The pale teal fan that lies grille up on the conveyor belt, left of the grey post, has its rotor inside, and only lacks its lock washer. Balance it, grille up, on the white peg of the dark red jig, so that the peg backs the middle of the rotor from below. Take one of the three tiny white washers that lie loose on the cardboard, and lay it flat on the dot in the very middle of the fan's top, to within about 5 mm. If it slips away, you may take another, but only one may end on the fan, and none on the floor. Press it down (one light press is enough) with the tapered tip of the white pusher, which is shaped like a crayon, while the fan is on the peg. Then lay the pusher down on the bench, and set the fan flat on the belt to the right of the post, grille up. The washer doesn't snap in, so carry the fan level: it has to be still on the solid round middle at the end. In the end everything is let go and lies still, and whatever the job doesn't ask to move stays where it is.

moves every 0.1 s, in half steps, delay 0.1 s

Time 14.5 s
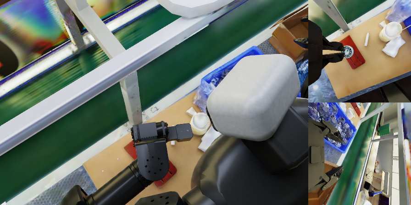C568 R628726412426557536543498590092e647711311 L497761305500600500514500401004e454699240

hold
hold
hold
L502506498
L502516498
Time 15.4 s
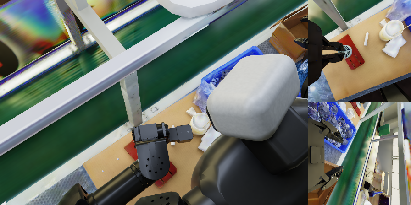C568 R628726412426557536543498590092e647711311 L497764305501600500515500401003e453698241

L500504498502500500512
L500502500502500500512
L498500498500500500509
hold
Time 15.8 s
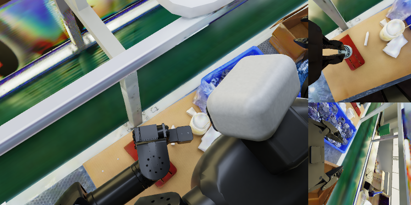C568 R628726412426557536543498590092e647711311 L497765305500600500514500401013e452697241

hold
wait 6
L500494500500506502500
L500488500502514502500
L501476504507528506500
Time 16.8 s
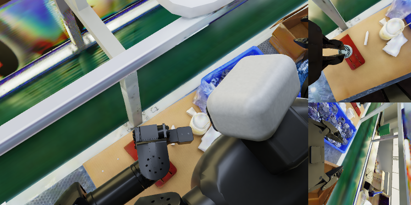C568 R628726412426557536543498590092e647711311 L497764305500600500511500401015e451696241

L501468504508540510500e472460506
L511472515510552512500e474460519
L519480524511558515500
L530492531512560513508
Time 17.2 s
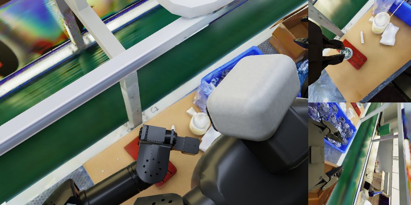C568 R628726412426557536543498590092e647711311 L499759307494600508479506403015e448690243

L539500539512562513508
L537506540511560515510
L534510542513560515506
L533516540513560515508
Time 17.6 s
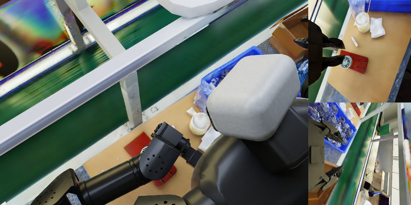C568 R628726412426557536543498590092e647711311 L508759314491598520437510423024e446687249

L529522537511560515505
L526528534511560515507
L522530533513560515505
L519534526511556515507
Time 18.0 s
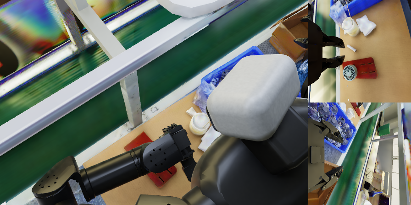C568 R628726412426557536543498590092e647711311 L515764322495594533409509460031e446684256

L517538524511552515505
L512534521508542512506e508500522
L507528514506534509500e507504516
L505516513505522507500
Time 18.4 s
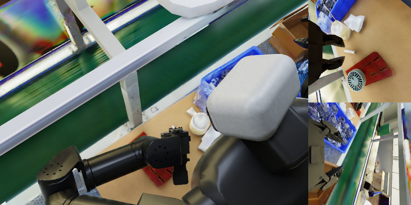C568 R628726412426557536543498590092e647711311 L519770326500591541400503495038e447682262

L503512507503512505500
L500506508504506503500
L495504503
L497500504
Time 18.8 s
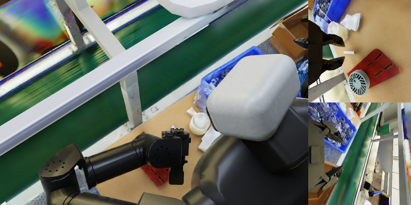C568 R628726412426557536543498590092e647711311 L520772327502591542400500504040e448682264

L497500504
L497500504
L497500504
L497500504
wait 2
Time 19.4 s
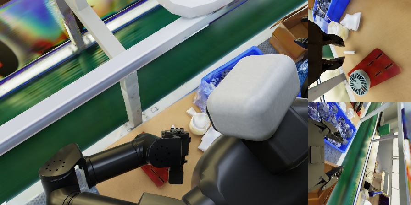C568 R628726412426557536543498590092e647711311 L520772327501591542400500504040e448682264

hold
L498512500
L498522498
L499534494498500500492
L501538494498500498492
L501532496498500500491
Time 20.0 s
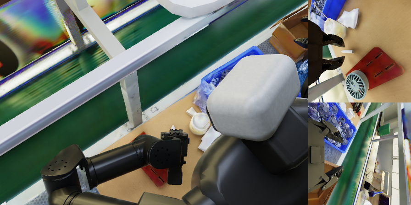C568 R628726412426557536543498590092e647711311 L519777327501590543400499504036e448684264

L501524494498500500494
L504512499500500498477
L503506496500500500479
L500502498498500500485
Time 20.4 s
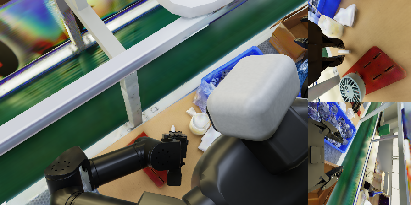C568 R628726412426557536543498590092e647711311 L519781327501590543400500504019e449685264

L502502498498500500495
hold
hold
L500502498500500500504
